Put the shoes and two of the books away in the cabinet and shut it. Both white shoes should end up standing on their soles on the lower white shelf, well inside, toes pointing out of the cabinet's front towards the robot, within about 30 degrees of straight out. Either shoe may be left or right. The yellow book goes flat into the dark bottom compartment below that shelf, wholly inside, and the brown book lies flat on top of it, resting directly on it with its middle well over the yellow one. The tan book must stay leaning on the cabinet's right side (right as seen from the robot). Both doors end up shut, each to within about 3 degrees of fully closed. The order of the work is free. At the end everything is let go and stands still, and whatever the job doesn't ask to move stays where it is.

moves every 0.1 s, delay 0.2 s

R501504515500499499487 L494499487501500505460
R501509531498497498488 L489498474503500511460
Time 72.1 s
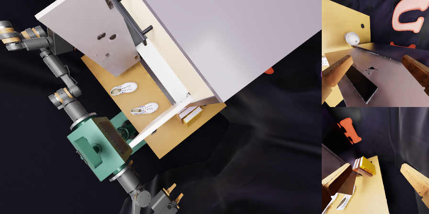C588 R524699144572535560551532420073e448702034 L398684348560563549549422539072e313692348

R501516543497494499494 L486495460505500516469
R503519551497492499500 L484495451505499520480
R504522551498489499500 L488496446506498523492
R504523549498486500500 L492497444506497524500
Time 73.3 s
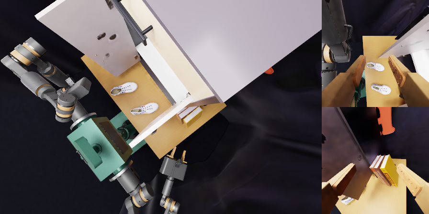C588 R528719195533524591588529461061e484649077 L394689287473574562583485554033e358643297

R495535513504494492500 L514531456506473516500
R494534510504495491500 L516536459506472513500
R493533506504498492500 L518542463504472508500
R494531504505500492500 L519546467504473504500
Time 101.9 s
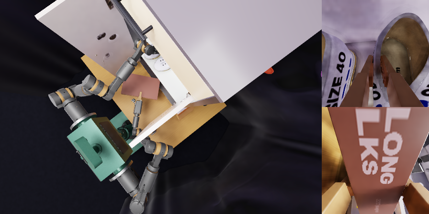C588 R463765287518506598513401503039e488696201 L526733351558574535552500414009e427683275

R524513530506521492490e463543514 L501505500
R523518523506520496490 L500502499
R524524517507520500490
R530522512504520503490
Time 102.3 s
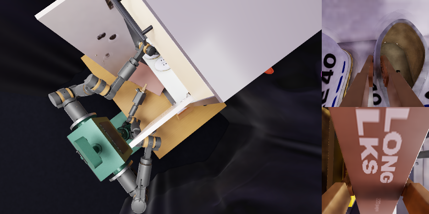C588 R474768301550494587494400497039e473709207 L527737353558573535552500414009e428685276

R536521507500521505490 Le503506496
R534514504498518505490 Le503506496
R528511502496513505490 L499502500
R520509503497507503490
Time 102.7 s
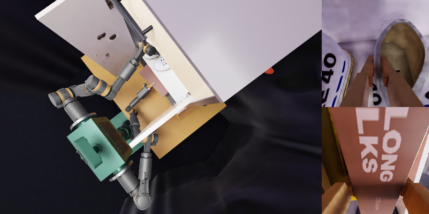C588 R489777306574494568496400495039e469730209 L527737352558573535552500414009e428686275

R514510503499504501490
R511512503e504519498
R509512504
R506508502
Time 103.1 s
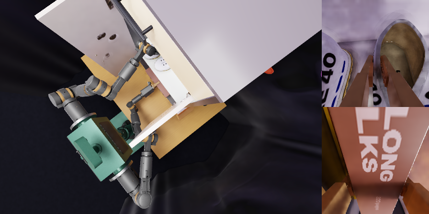C588 R496781307580499560499400499039e469737208 L527737352558573535552500414009e429687275

R502502500
hold
hold
R500500500500500501522 L500501500500501500523
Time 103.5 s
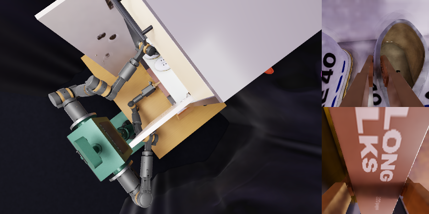C588 R498782308580498560498400499039e470740208 L527737352558573535552500415009e429687275

R500500500500500501522 L500501500500501500523
R500500500500500500519 L500501499500500500517
R500500500500500500507 L500500500500500500506
hold
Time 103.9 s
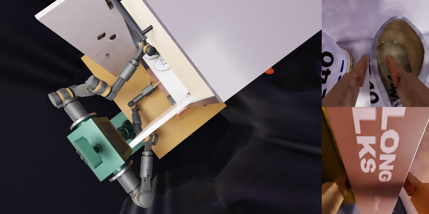C588 R498782308580498560499400499056e470740208 L527738352558574534551500414029e429687275

hold
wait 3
R490501493 L495489496
R480502486 L490479493
R478501485 L488473492
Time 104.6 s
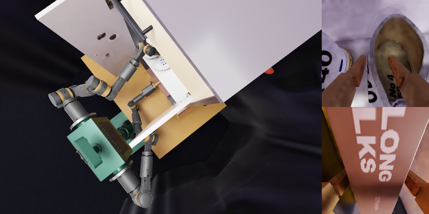C588 R497782307580498560499400499060e470740208 L526738352558574534551500414032e428686274

R479500485 L488471491
R486493490 L493482494
R492485495 L498494499
R499481500
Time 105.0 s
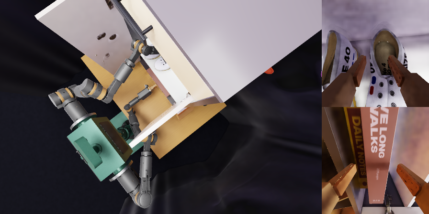C588 R489783301580498560499400499060e468737208 L522727348558574534551500414032e425681271

R502480503e508487501
R509487507e510495501
R516496510
R519498512
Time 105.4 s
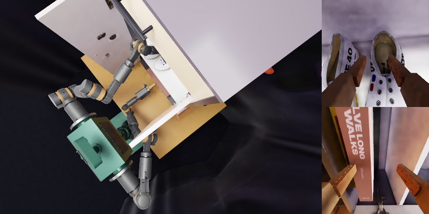C588 R488775302580498560499400498060e469731209 L522726348558574534551500414032e425680270

R519499513
R519500513 Le503505497
R519500513 Le503506497
R511500507
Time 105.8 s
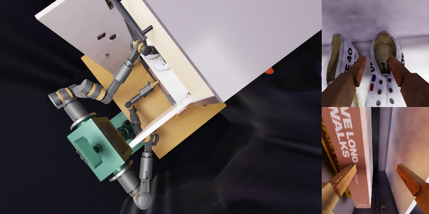C588 R495774307580498560500400498060e472732209 L522727348558574534551500414032e425681270

R503500501
hold
hold
R487499491500499499500 L490492493502504502500
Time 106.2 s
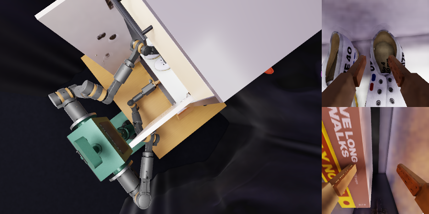C588 R499773310580498560499400498060e473733209 L522727348558574534551500414032e425681269

R473499482500498498500 L479484487504509505500
R461494481501493493500 L467476481507513506500
R453488482501488488500 L459473476508516507500
R459480483499484487500 L454476473509518508500e469468471
R465473485497482487500 L452479473510519508500e465468471
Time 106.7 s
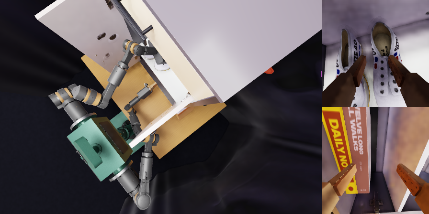C588 R488773302576492565492400497060e472728209 L511721342556577530536510407032e420675262

R478468484495482488500 L451483471510519508500
R487467482494481490500e516442490 L450486473510518508500
R488469474494480493500e517442486 L449490473509519507500
R485473466495480494500 L449492473509520507500e456476476
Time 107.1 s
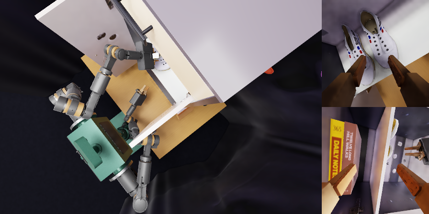C588 R473761296552484584474403497060e472711207 L490714330554580526505527404032e406663249

R484482456496479497500 L448494475509520506500e451476480
R482490449497479500500 L447495475508520505500
R482500446497481503500e500476488 L447497476508520504500
R487504445497483505500e498485492 L447498478508521504500
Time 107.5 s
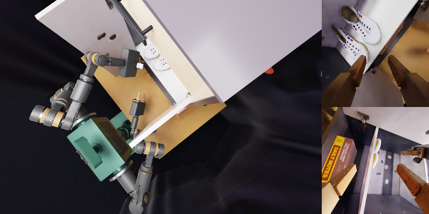C588 R464752279521488597470405494060e478691201 L468713318551583521472539412032e389655239

R491508443496485506500 L446499479507521503500e441481496
R495510443495487507500 L446500481506522502500e437481501
R502511443495490507500 L446502481505523501500
R507513444494492507500 L446504483505523501500
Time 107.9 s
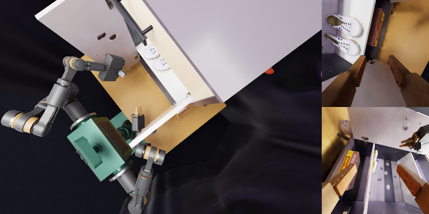C588 R459754255497492600480402492060e479686198 L444714309551585514443545431032e367648234

R514514446493493506500e507523507 L445506486506525500500
R521514447493494506500e510530508 L445508489505525499500
R527516455494496505500 L448511495504526498500e430495534
R532517463495497505500 L450513502504526497500e431498544
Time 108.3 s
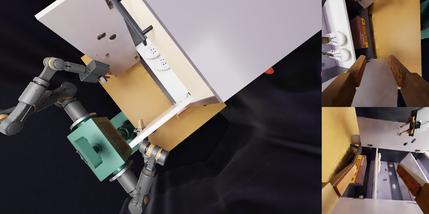C588 R463758232485499599490400498060e485693200 L420717303552586502421549462032e341644238

R539516476497498504500 L458516511502525496500
R544517486499500503500 L464518520501523495500
R542515497501500501500 L472523530500521495500
R539514505502500501500 L478527538499520494500
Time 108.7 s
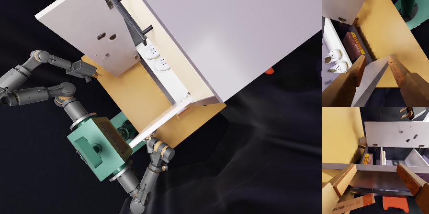C588 R477765218480504598497400503060e495706201 L400724305553584487415553498032e315643258

R526509513 L489531542498518494500
R515507518502500500500 L497534544499516493500
R500502521 L507536542499514492500e489533585
R489500522 L514537540499512492500e494539581
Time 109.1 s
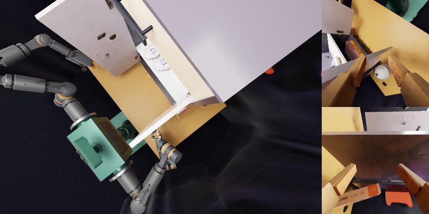C588 R491770221480501598499400501060e504708198 L392736323554580473423560523032e304648291

R481499526501502501500 L519533530499510492500
R478499529501505500500 L520529521499508493500
R475499536500507500500 L521523508500505495500
R475498541500509501500 L520516497500503496500
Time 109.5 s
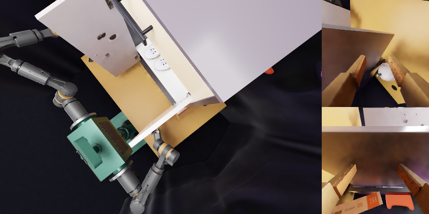C588 R487770232483500599499400500060e499704199 L398750338558573464436568535032e302662321

R478497544501510501500e482485502 L518508486499502498500
R481497546501510500500 L517504479
R488497548500510500500 L519502472499498500500
R492497549500509500500 L521501467499496500500
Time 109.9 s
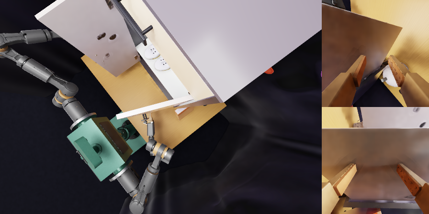C588 R479770250498500600500400500060e490697200 L407756336560570461441571538032e304668331

R498497549501510500500 L526500463499494500500
R502497549501510501500 L530501462500493501500
R508497547501510501500 L533501464499493501500
R514497547501511500500e487504504 L536502467499493501500
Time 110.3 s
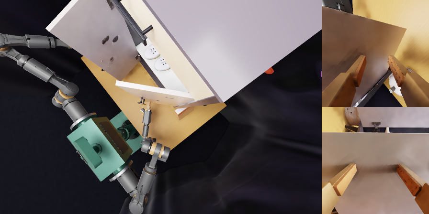C588 R477770271514500599499400500060e485694201 L418756323563570467439571534032e308666331

R519498545501511500500e487506505 L539502471499493501500
R520498543501511500500 L542503476499493501500
R519498533500510500500 L544504482499493501500
R517498526500508500500 L545504485499494501500
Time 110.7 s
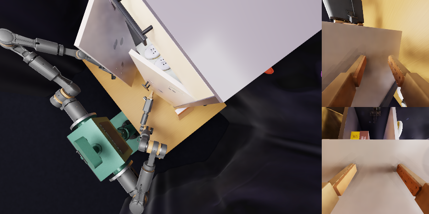C588 R485769290531499595500400500060e481696203 L435755312567570475435571526032e322664334

R515500518500504500500 L546504492500494501500
R513500512 L547504496500493501500
R507499505 L547504501500493501500
R502499501e496500501 L546504505499493501500
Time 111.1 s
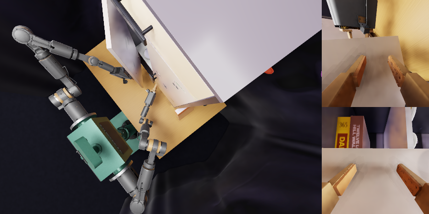C588 R490769300539500592500400500060e481699204 L455755307569570481432571519032e342662336

R493499487 L538504508499493501500
R484497474 L530503508500494501500
R480496467 L521502508500497501500
R478495464 L514502508
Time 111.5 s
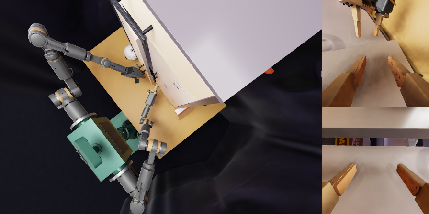C588 R491769297539500592499400500060e480698203 L472756310570570488430571511032e359661334

R487498479e486493499 L507502505
R496500495e491498500 L502502502
L485500497
L470498493
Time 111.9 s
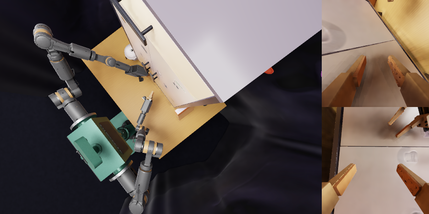C588 R484767287539500592500400500060e476694203 L478756313570571490430571510032e363661332

L463495492
L459495491
L476496495
L494498499
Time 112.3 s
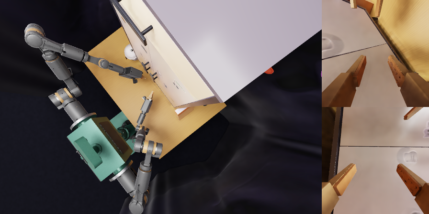C588 R484767287539500592499400500060e475694202 L465755309569571489430570510032e355659332

hold
hold
hold
hold
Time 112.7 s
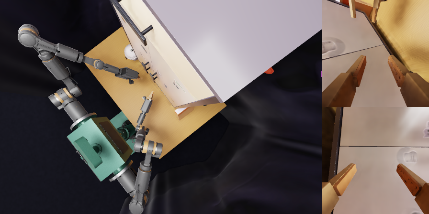C588 R484767287539500592499400500060e475694202 L462754308570571489430571510032e350659332

hold
hold
hold
hold
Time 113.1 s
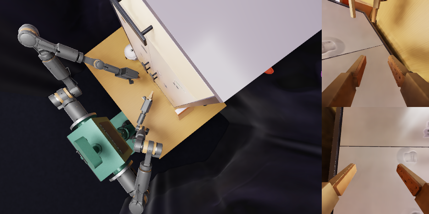C588 R484767287539500592499400500060e475694202 L462754308570571489430571510032e350659332

hold
hold
hold
hold
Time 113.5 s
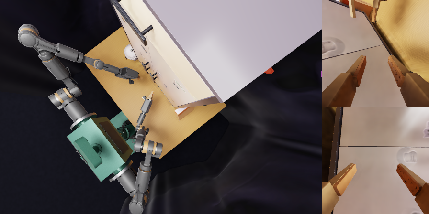C588 R484767287539500592499400500060e475694202 L462754308570571489430571510032e350659332

done
